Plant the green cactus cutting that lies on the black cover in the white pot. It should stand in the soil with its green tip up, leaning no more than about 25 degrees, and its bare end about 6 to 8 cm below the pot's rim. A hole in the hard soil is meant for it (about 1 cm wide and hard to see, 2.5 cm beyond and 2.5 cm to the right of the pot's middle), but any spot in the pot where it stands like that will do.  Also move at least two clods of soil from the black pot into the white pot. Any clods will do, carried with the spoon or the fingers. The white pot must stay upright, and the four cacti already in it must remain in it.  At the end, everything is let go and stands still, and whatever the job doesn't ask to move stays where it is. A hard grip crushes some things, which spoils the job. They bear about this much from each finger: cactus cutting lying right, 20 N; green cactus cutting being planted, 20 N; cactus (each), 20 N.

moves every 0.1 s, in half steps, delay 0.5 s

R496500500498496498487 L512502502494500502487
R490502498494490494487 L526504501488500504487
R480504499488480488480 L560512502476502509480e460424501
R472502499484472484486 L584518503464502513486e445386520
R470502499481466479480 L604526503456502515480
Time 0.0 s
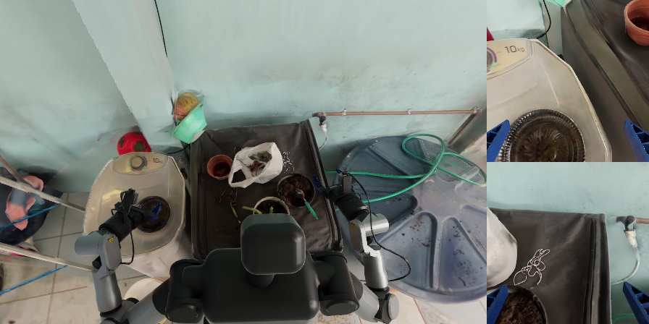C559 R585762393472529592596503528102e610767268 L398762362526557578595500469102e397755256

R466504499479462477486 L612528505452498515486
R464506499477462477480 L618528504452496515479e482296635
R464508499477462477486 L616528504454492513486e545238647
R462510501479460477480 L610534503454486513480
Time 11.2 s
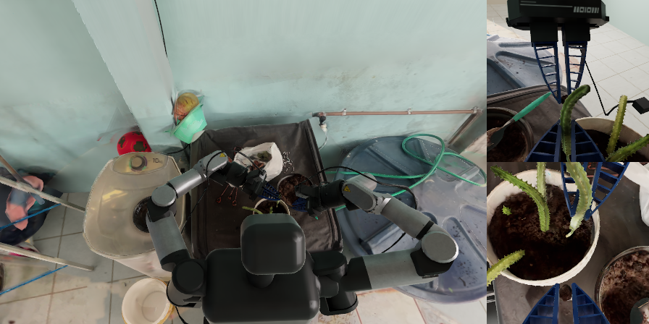C559 R547761354439579511517500598010e626693293 L533754359587527458460489409008e429722342

L500516498e504496502
L500516498e504494502
L500514500
L500512500
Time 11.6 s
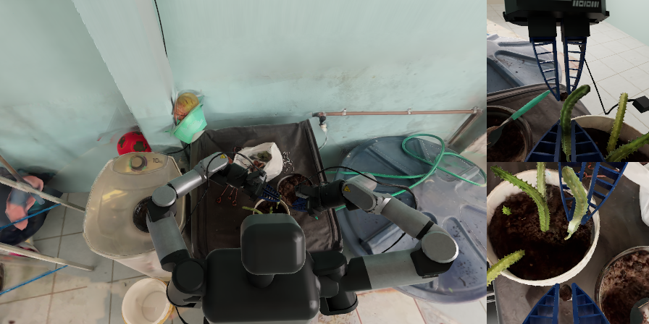C559 R547761354439579511517500598010e626693293 L533756359587527458459489409008e429723342

L502512498500500502500
L500514498
L500516494500500504500
L500516494
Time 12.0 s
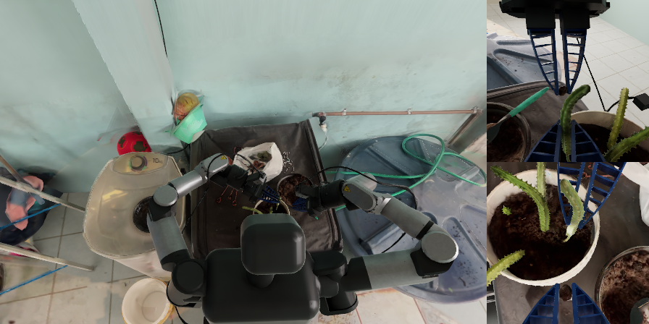C559 R547761354439579511517500598010e626693293 L533759359587527458459489409008e429723342

L500514496500500504500
L500514498502500506500
L500514496
L500512496
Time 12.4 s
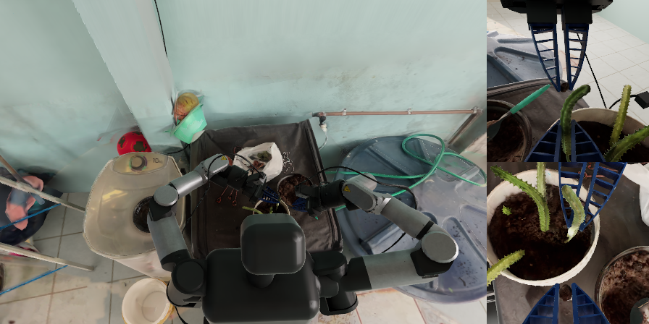C559 R547761354439579511517500598010e626693293 L533760359587528458460489409008e429723342

L498514496502500504500
L498514496
L500512498500500504500
L502514498500500506500
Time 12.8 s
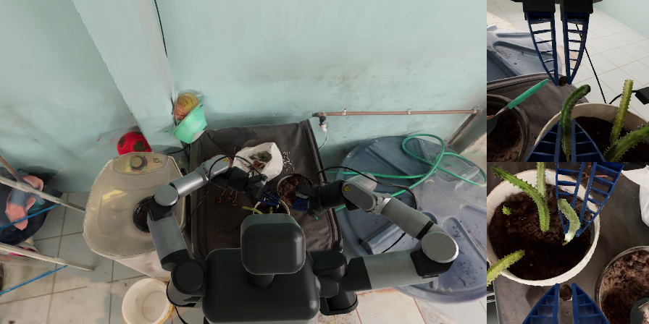C559 R547761354439579511517500598010e626693293 L533762358586530459460489409008e429723342

L502514498
L502512496502502504500
L502514496
L502514498502502504500
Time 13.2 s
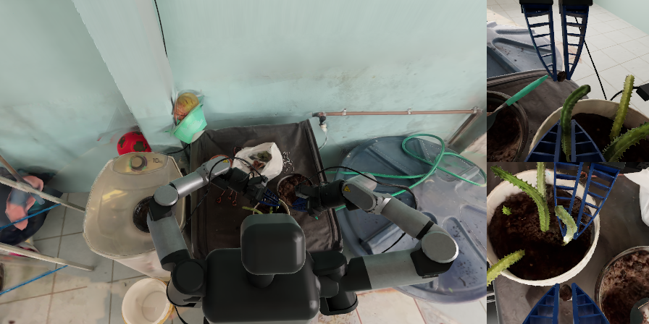C559 R547761354439579511517500598010e626693293 L533764357585532459460489409008e429722342

L502512496
L502506498
L500504498
L500504498
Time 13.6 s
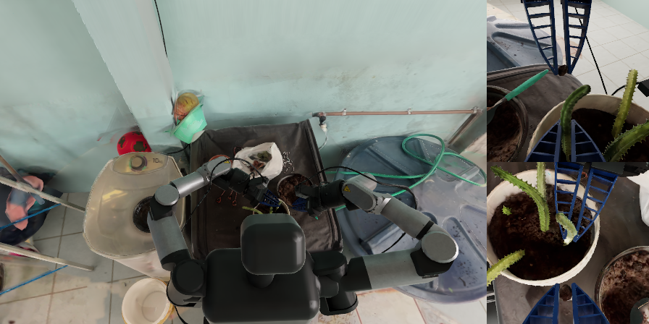C559 R547761354439579511517500598010e626693293 L534766358585535460461489409008e430722342

L500504500
hold
hold
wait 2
L500502500500500500508
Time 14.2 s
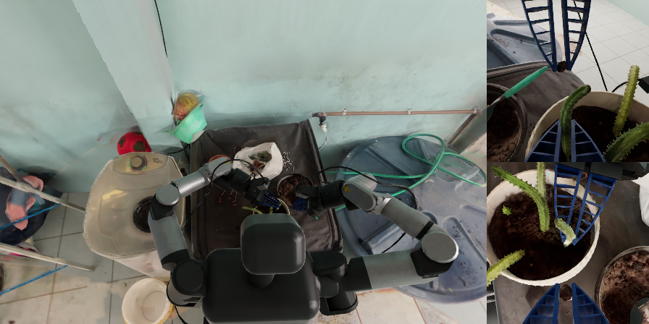C559 R547761354439579511517500598010e626693293 L534767357584536459460489409008e430722342

L500502500500500500508
L500500500500500500506
hold
hold
hold
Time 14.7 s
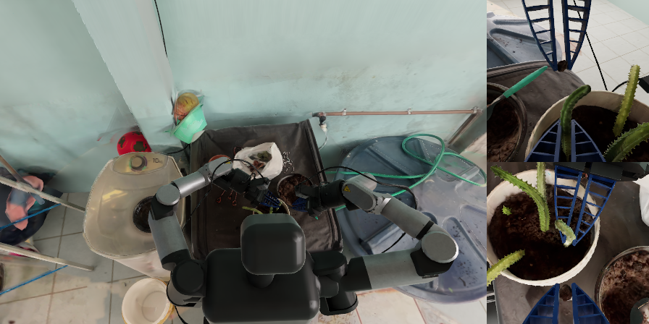C559 R547761354439579511517500598010e626693293 L534768357584536459460489409009e431722342

L488492506
L474486511
L451468526500496500500
L433452532500494500500
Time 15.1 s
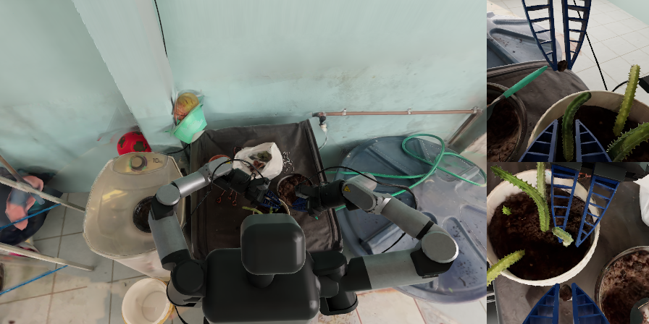C559 R547761354439579511517500598010e626693293 L534768357584536459460489409015e430722342

R490496492498500494500 L419434530502482500500
R478492485498498488500 L413424521502470498500
R451494473500494484500 L414420511502466498500
R435502468499496480500 L418424507500466500500
R435528478502494490500 L442442504500476500500
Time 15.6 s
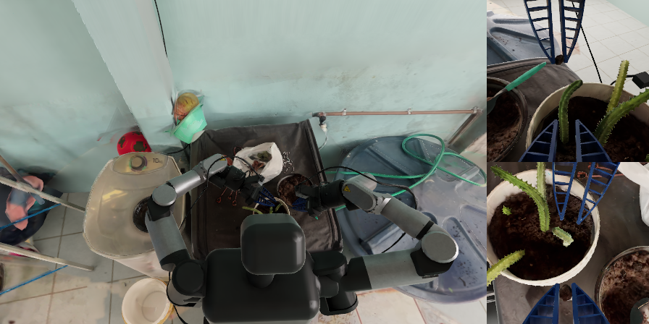C559 R547761354439579511517500598010e626693294 L527764360584537459460488409015e426719340

R446550494504492498500 L464462501502484498500
R468552495 L486482498502492498500
R474538497 L496492500
R482528501 L502496498
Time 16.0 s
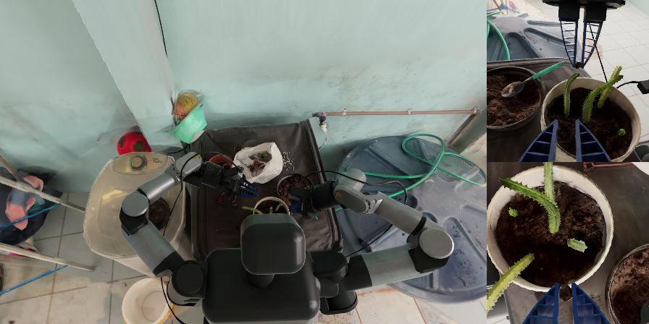C559 R542762350449585509520501598010e626698300 L509749364590537478481488403015e409710329

R486522498 L500496500
R492512498498500500514 L500496500
R496504498498500500510
R500500500500500500505
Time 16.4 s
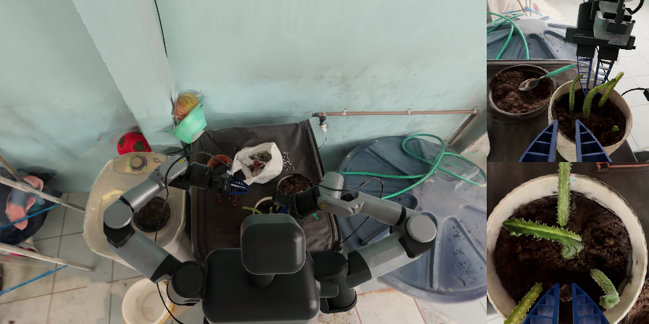C559 R533771349451587509517499599010e624708312 L502743364592537487491489401015e401705320

hold
hold
hold
hold
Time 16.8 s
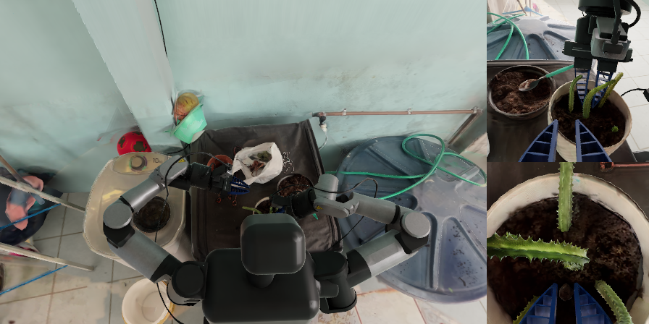C559 R530774349451587508516500599017e623710315 L502743364592536487491489401015e401705320

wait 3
R506488500
R514474498
R532448499
R544426501
R547442527502502500505
R545466547502502498505
R546498575
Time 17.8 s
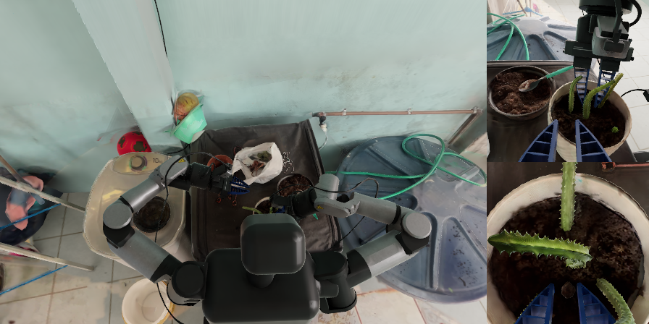C559 R531773348451587508516500599020e623709313 L502743364592536487491489401015e401705320

R545516599500502498500
R539536605
R531546603498502498500
R515558582
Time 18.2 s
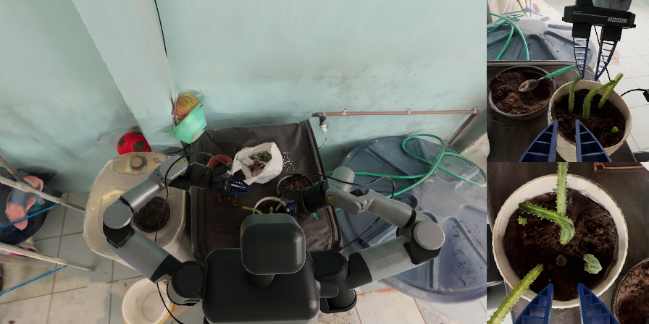C559 R540762350451587508515500599023e625703307 L502743364592536487491489401015e401705320

R498564560
R485572542
R477578533
R479562517
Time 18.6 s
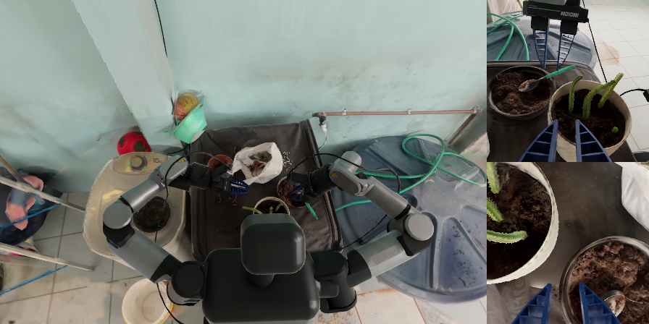C559 R549766370453588508516499599024e622709315 L502743364592536487491489401015e401705320

R486544508
R494522506e494500506
R498508500e498492502
hold
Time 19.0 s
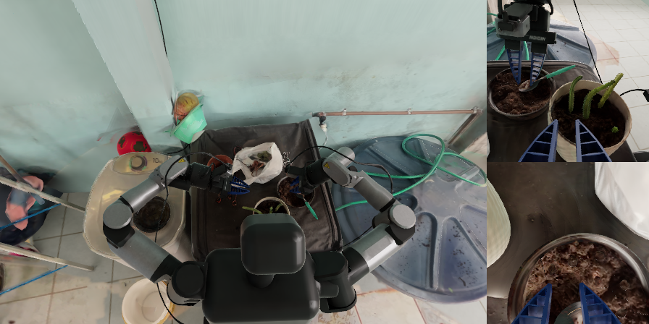C559 R549779383454588509517499599024e617718323 L502743364592536487491489401015e401705320

hold
hold
hold
R494508500
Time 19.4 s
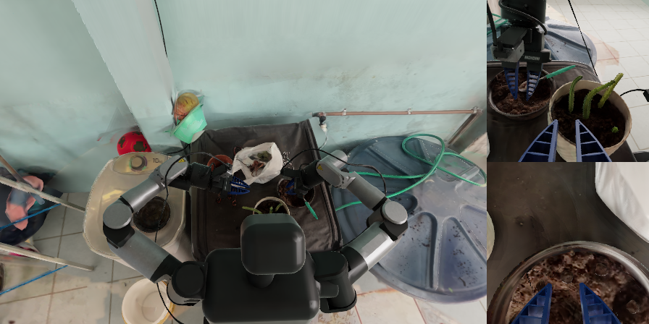C559 R546787384453588508516500599024e615722326 L502743364592536487491489401015e401705320

R488518502
R486522500
R490520500
R492518500
R492518500
R496512498500502500482
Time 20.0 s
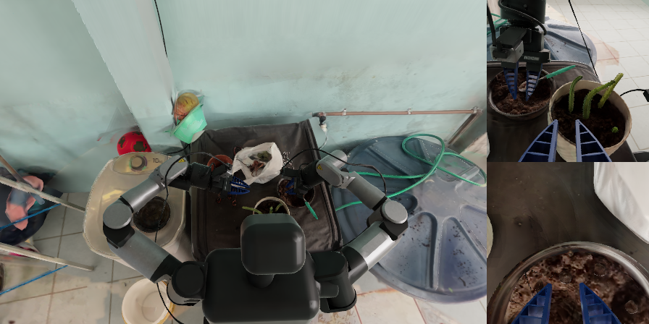C559 R545787385454588508517500599024e615722326 L502743364592536487491489401015e401705320

R498508498500502500482
R500504496500500500492
R500502498
hold
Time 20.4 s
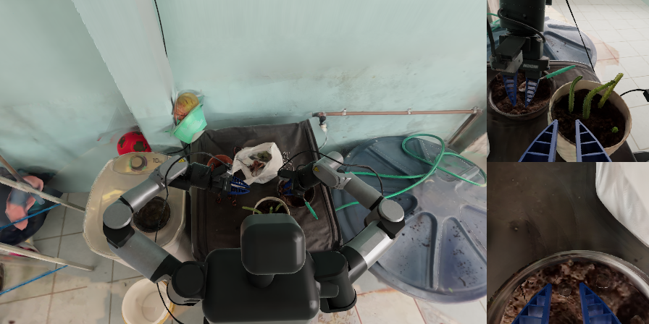C559 R543791385454588508516500599024e614723327 L502743364592536487491489401015e401705320

hold
hold
hold
hold
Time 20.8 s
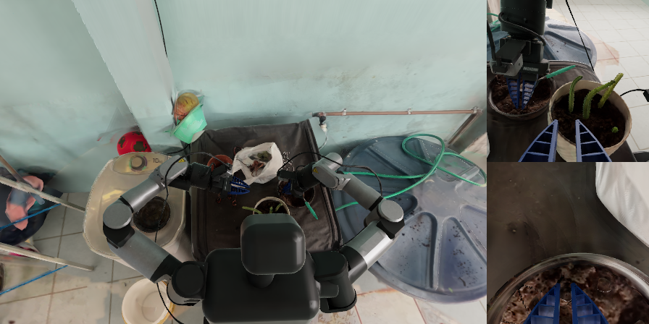C559 R543792385453588509517499598009e614724327 L502743364592536487491489401015e401705320

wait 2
R502486498
R504472498
R508434498
R510406498
R510390484502498500500
R507388466502496500500
R498410434504490498500
R491436408504488498500
R487460390500486498500e528448445
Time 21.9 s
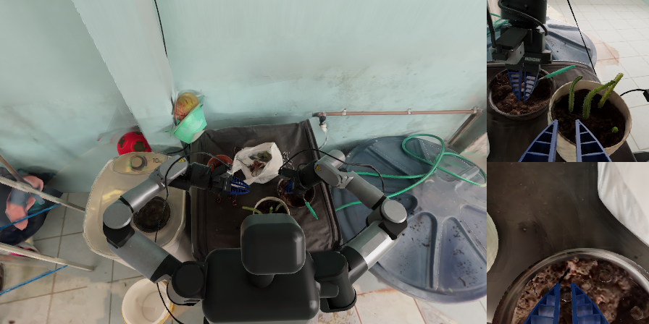C559 R544784384454588507517501598009e615720326 L502743364592536487491489401015e401705320

R487472388500486498500e526450441
R485496410502488496500
R480514433502490498500
R475542461
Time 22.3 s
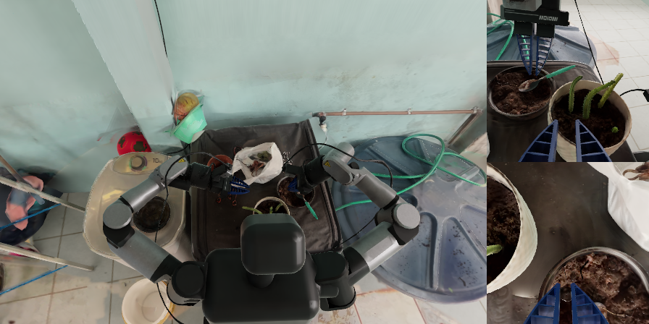C559 R545764373454588506513500599009e618710321 L502743364592536487491489401015e401705320

R474562485
R476556491
R482542493
R486528496
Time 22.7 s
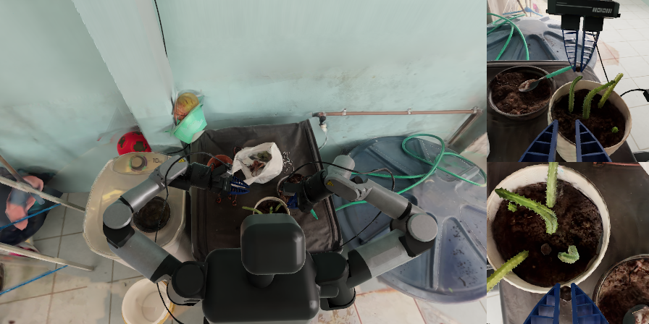C559 R541761353455589502504500600009e623703313 L502743364592536487491489401015e401705320

R488522496
R494512498500500500510
R498504498500500500510
R500502498500500500507
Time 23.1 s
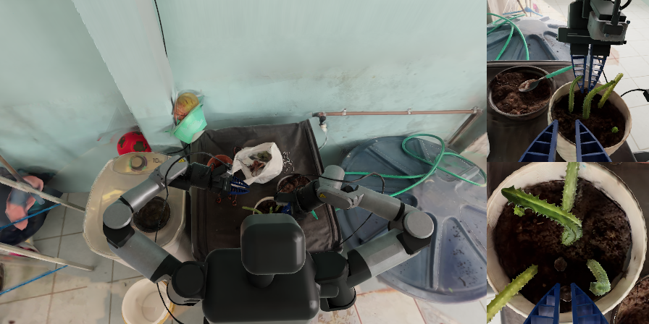C559 R536771350455589502503500600009e622706314 L502743364592536487491489401015e401705320

R500502500
hold
hold
hold
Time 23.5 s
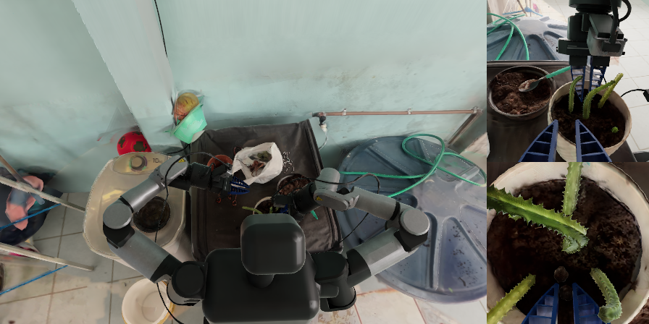C559 R534774349455589501503500600014e622708316 L502743364592536487491489401015e401705320

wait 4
R506486500
R512474500
R524444503502504506500
R534420503502508510500
R532420509503516518500
R524428507505522526500
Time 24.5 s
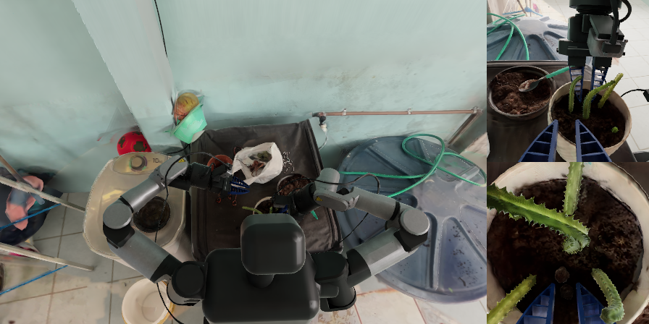C559 R535774349455589501503500600018e622707315 L502743364592536487491489401015e401705320

R520454505503520518500
R518476501500512510500
R506488498500504506500
R506500500
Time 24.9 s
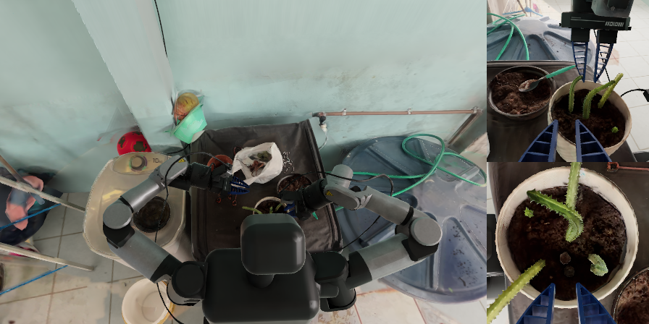C559 R539762349449586503506501600018e624701307 L502743364592536487491489401015e401705320

R500500500
hold
hold
hold
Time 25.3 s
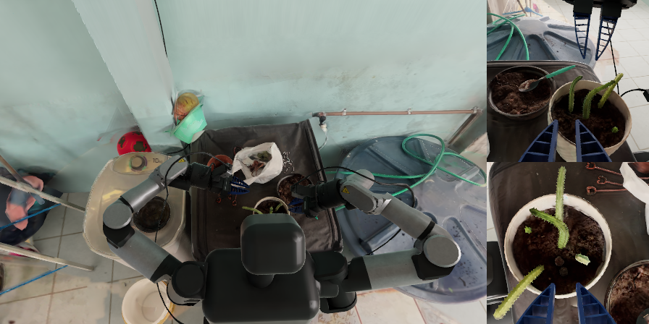C559 R542753350439579510516500599018e626692293 L502743364592536487491489401015e401705320

hold
hold
hold
hold
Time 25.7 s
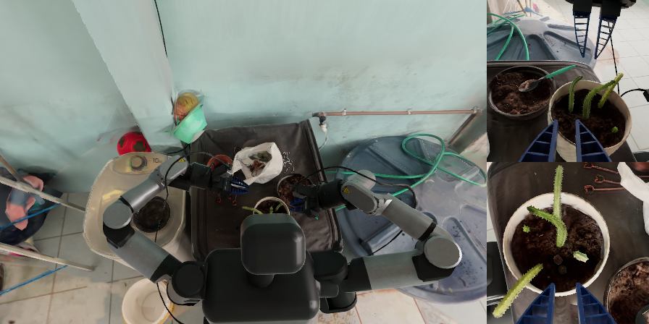C559 R542753350439579511517500598018e626691292 L502743364592536487491489401015e401705320

hold
hold
hold
hold
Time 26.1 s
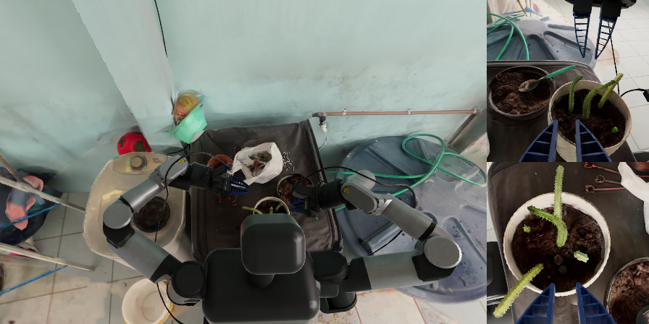C559 R542753350439579510517500598018e626691292 L502743364592536487491489401015e401705320

hold
hold
hold
hold
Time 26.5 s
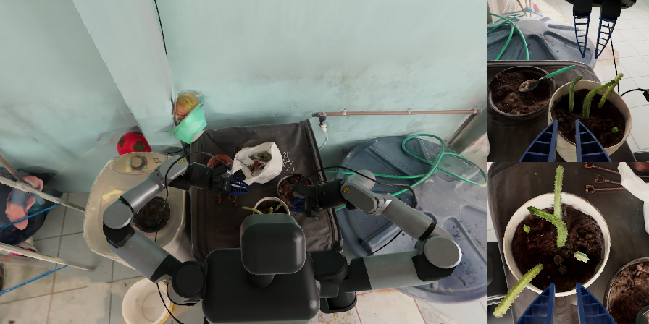C559 R542753350439579510517500599018e626691292 L502743364592536487491489401015e401705320

done
